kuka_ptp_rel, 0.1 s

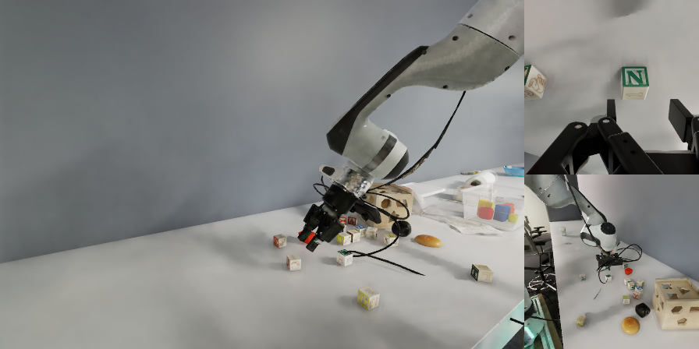R joints 5 1 -4 -141 65 145 -114, 524 83 71, 30 54 -79, -87 49 0, 53. Camera 142 590 372, 73 -66 -19, -67 -74 1

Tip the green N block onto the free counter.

PTP_REL {A1 0.37, A2 1.21, A3 0.13, A4 0.48, A5 1.40, A6 0.51, A7 -1.11}
GRIP(61.8)
